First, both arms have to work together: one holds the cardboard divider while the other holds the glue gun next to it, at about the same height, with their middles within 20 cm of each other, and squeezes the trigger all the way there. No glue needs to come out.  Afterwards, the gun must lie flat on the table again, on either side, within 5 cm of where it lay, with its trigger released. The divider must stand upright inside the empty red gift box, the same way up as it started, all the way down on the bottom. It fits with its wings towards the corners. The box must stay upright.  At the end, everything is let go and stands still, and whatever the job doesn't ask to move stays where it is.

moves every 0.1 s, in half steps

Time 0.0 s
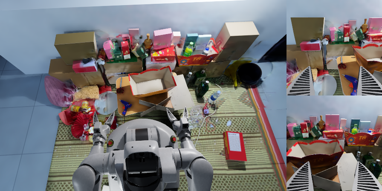C566 R555761347493537593600499508119e548709187 L430761341496538592600501504119e435707179

R498506504496494498500 L504508504496504502500
R494514508492488494500 L508516506492510504500
R487520515489478489488 L515524513488518505500
R483524519487472487488 L519530517486522505500
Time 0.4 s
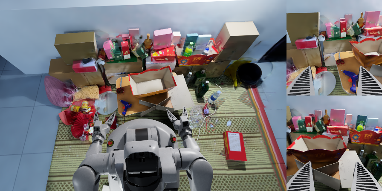C566 R554765348485544589598495519109e555716190 L432765342502545589600504496119e430711181

R481524523485470487487 L523532521484524507494
R478524525485468487493 L523530523484524507494
R480524527487468487489 L523528523486524507494
R482526525487470485493 L521528523486524507500
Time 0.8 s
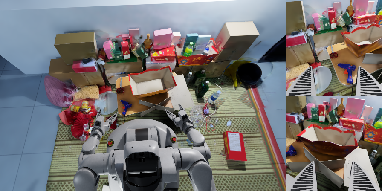C566 R551771352472555578591490540093e572731204 L435773345514556582597507478111e417722192

R485528523485470485488 L521534523484524507495
R485526523485468485492e611536613 L519534523482524507500
R488526525485468483489e611518619 L519536525481524509495
R490528525485468483493 L518536527481522509500e415522611
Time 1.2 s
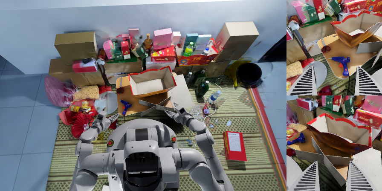C566 R548777355462567563578487561077e592737225 L440781348524567570592507462105e402730210

R490526525485470483488 L520540527479520509494
R489528523485470485492 L514542529479518513500
R489528523485470485488 L516544531479514513494
R490528525485470483492 L516544535477512511500
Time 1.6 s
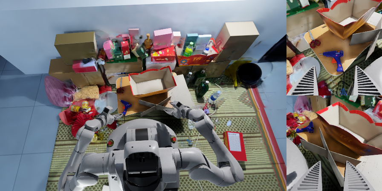C566 R544784358457578546562489578060e606733248 L446790351529578556586504450097e388731235

R492524528485470483489e561444624 L504550538475506517493e409414675
R496522530485470483493e553436621 L506558540469504518495e425406704
R500518534487468483489 L499566548465498522493e456418722
R498512540489470483492 L486564559464492526500e486434728
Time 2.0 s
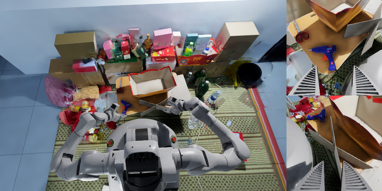C566 R541793359458588523542496591045e615724270 L455802352528588540583499445088e380723261

R499506546491472483488 L480558571466488528493e517450719
R499498556493470486492 L479550581468486528500e542462705
R498486560499478490494 L481524583481490521500e541466653
R493478554502486494500 L493498576493492512500e530468598
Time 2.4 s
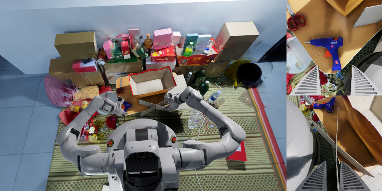C566 R541797364463593509525501597033e613719288 L454814359513597521586500449082e385717291

R492486528502494498500 L501490542
R495488516 L501490522
R500496506 L502496506
R500496506
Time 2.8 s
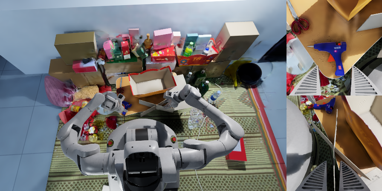C566 R541796366464593508523500597032e612719291 L454812363512597522587501451082e386715296

R498496506
R500496506
R500496506
R500498504
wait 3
R494518502 L504518504
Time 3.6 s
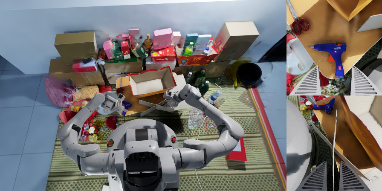C566 R541796367464593509523500597032e612720291 L454813364512597522587501451082e387716296

R486536503 L507536508
R478560499 L513554509
R472572498 L515562511498504500500e515500523
R476558495 L514550503e507482524
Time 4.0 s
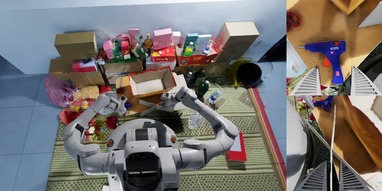C566 R537806368464593510524499597032e608725291 L457824364512597520586500449082e390718298

R484536493 L499514522
R494520494500500500467 L495502518504498500460
R498512492500500500467 L498502504500500500460
R498506492498500500488 L498502500500500500460
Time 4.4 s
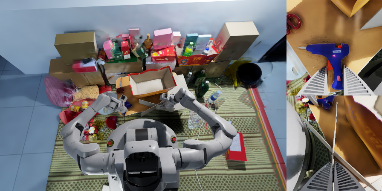C566 R536809368463593510524499597001e607727291 L457825367512597521587500450039e390717300

R498504494 L496502500500500500461
R500504494 L496502500500500502462
R502504494 L496502500500500502462
R502486494 L498484498
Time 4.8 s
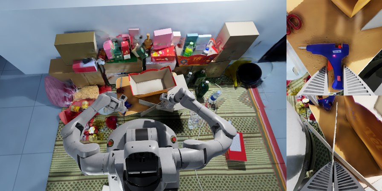C566 R535809368463593510524499597000e607726291 L457825367512597521587500450039e389716300

R502468496498498500500 L498466498
R500428502500496500500 L498428502502506500490e477444515
R500396506502496500500 L496400502502512500490e471420520
R502384508502494500500 L485378521506512500490
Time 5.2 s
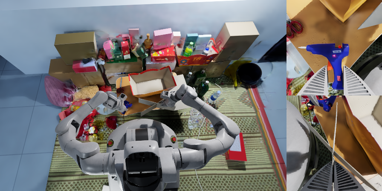C566 R535795367463593507520500598000e609721295 L457811365514597520584499446039e386707302

R506384508502492500500 L485380517504516502490
R505382512502492500500e520430535 L490384507502518502490
R503384512502492500500e518426537 L489384509504516502490e483410515
R509390519504494500500 L489398509504514502490e485406511
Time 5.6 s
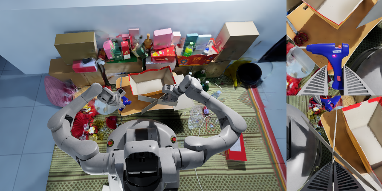C566 R536773368463593505514500599000e612710301 L456790364515597517577499437039e383693305

R505406514504494500500 L491402517506512500490
R502450504 L493440514504506500490
R502482504 L497472510
L500494502
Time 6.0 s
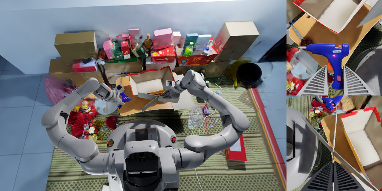C566 R536764369462592505512499599000e613705304 L455781366516597519575500434039e382683305

hold
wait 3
R495500524
R491500548
R481492579
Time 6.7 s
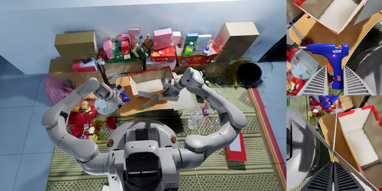C566 R536766374463593504513501599000e610706308 L455780366516597519575500434039e382683306

R476490597e458478568 Le498474500
R475482611504500502500 L518494495500510500490e505468510
R473478615 L538474506506518498490
R471486608 L561482486502528500490
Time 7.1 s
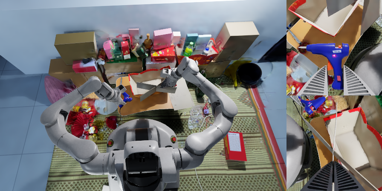C566 R533766394463593504514501599000e600702320 L460779365518597518569501428039e383679308

R471484606502500502500 L574484474500536500490
R471484606 L581478479500538500490e541444547
R470484604 L581472485500538500490e547440547
R471486586 L590466503504538500490
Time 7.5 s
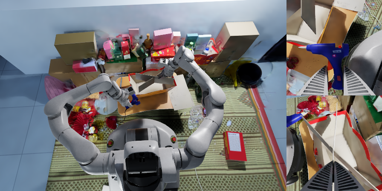C566 R530765414463593505515501599000e586697332 L475775361521597512548500412039e392671317

R474484571502500502500 L594472508502538500490
R480488539 L587484527500532500490
R485488515 L581486551500524500490
R490496501e506478502 L569492554498516502490e588448539
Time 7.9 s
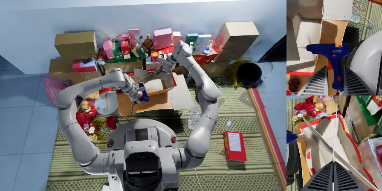C566 R527765420463593504515501599000e578693336 L491772368523597508531500405039e405666326

R494498500e510476501 L561492556498510500490e584442531
R499484512 L543484555504506500490
L526490534
R500504498 L507502512
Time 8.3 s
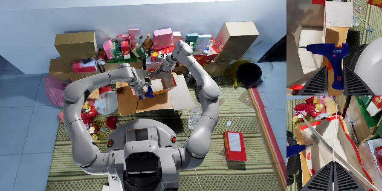C566 R527763421463593505514500599000e579691337 L500770376524597508528501404039e417659330

R500506498e506486500 L500504504e510482499
R498504498e506486500 L496504502e504482498
R500492506 L498498504
L496502502
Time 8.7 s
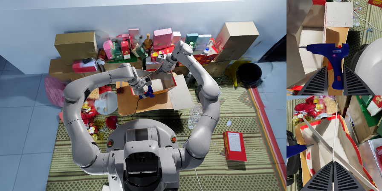C566 R527764421463593505514500599000e580690337 L500770377524597508528501404039e418657330

L494504500
L494504500
hold
hold
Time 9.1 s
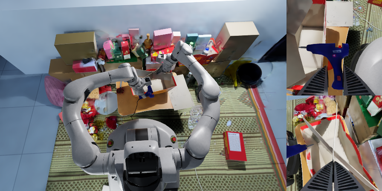C566 R527764421463593505515500599000e580689337 L499770377523597508527501404039e418657330

hold
hold
L483502481500498500490
L466504460500494500490
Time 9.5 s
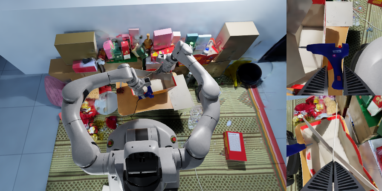C566 R527764421463593505515500599000e580689337 L498770375524597509528502404039e414657329

R500516500 L442512434498488500490
R500532500 L425518423498486502490e420500459
R500556496e504510496 L410528434496478502490e423492453
R500570494e504514496 L414518461502470498490
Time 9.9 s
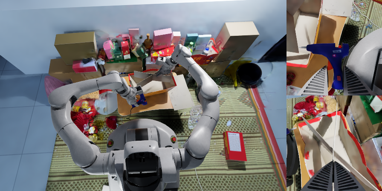C566 R527772420463593505514501599000e580691336 L484774361522597510540500408039e400659322

R500562504 L417522481502464500490
R498566500502500500500 L421530487500464500490
R500576492 L428534500500464500490
R500576492 L432536500498462500490e462510464
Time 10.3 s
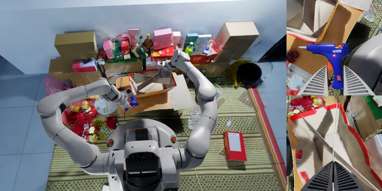C566 R527784421462592507515499599000e579696335 L468780359519597515561501421039e389662313

R500576494 L440548506500462498490e470518470
R498578494 L445554513502462498490
R500576494 L455576511500466500490
R502574492 L465594512498468500490
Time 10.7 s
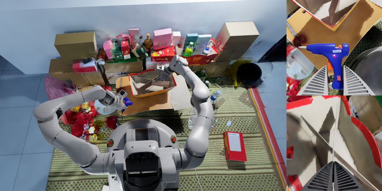C566 R526797421462592507515499599000e574703335 L459793362515597521579501439039e385668310

R502562494 L479606515498474500490
R502550494 L491610515498478500490
R500540494 L499610514498482500490e521578523
R500536494 L501608514498484500490e525580520
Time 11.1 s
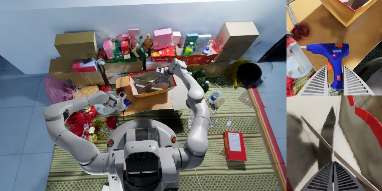C566 R527805421462592506515499599000e570708334 L457813367512597523587501452039e388679313

R502528496 L500592496496490500490
R502520496 L503568490
R500514494 L502538494
R500512494 L500522494
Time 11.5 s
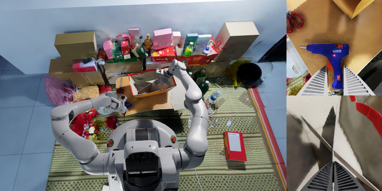C566 R527808421462592506515499599000e567709334 L457824367511597522589500454039e391687315

R500510496 L500508498
R500508496 L500504498
R500508494
R500508494
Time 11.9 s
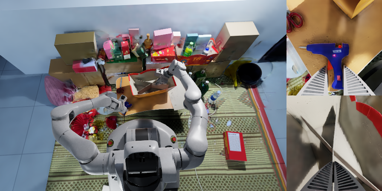C566 R527808421462592507515499599000e567710334 L457825367511597522589500454039e391688316

R500508494
R502506494
R500506494
R500506494
R502506496
R500506494
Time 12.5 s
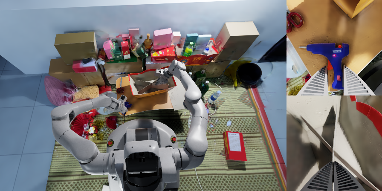C566 R527808421462592507514499599000e567710334 L457825367511597522589500454039e391688316

R500506494
R502506494
R500506494
R500506494
R500506494498500498526 L500500500500498500536
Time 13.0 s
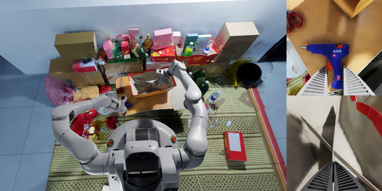C566 R527808421462592507514499599004e567710334 L457825367511597522589500454040e391688316

R502506494498500498526 L500500500500498500536
R502506496498500498518 L500500500500500500533
R504506496 L500500500500500500508
hold
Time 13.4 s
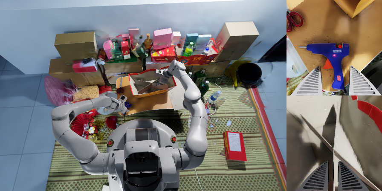C566 R526809421463593506514499599025e566710334 L457825367511597522589500455072e391688315

hold
R504502500
R514474499 L496476494
R522448495 L493452488
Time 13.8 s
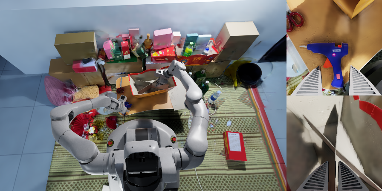C566 R528807419463593505514500599025e570708334 L457823366511597522589500455073e389686314

R534418498 L487430483
R538406498 L481422481
R539400490 L473420476
R537400486 L468422474
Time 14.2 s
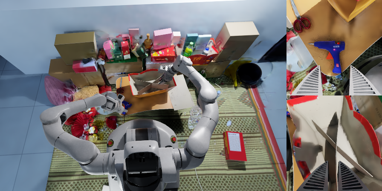C566 R534790417464593505514500599025e584699332 L454808361512597522589500455073e383679308

R533410486 L467432476
R527422488 L471440480
R514454493 L483466489
R504480498 L492486498
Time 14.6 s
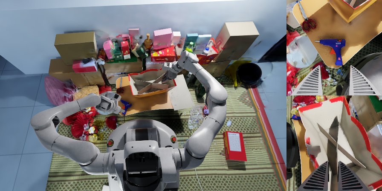C566 R539779415464593506514499599025e592693330 L449799358511597522589500455073e378674301

R498494500 L496498498
R498494500
R498494500
R498496500
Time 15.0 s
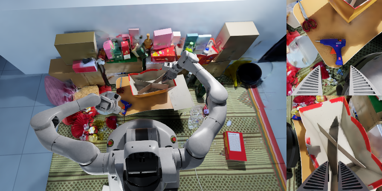C566 R539778415464593506514499599025e592693330 L449799357511597522589500455073e378674301

hold
hold
hold
hold
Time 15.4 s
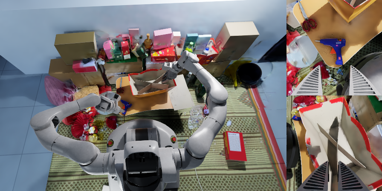C566 R539778415463593506514500599025e592692330 L449799357511597522589500455073e378674301

hold
hold
hold
hold
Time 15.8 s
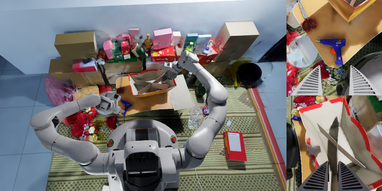C566 R539778415463593506514500599025e592692330 L449799357511597522589500455073e378674301

hold
hold
hold
hold
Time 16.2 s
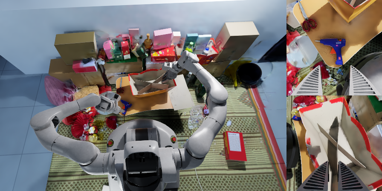C566 R539778415463593506514500599025e592692330 L449799357511597522589500455073e378674301

done
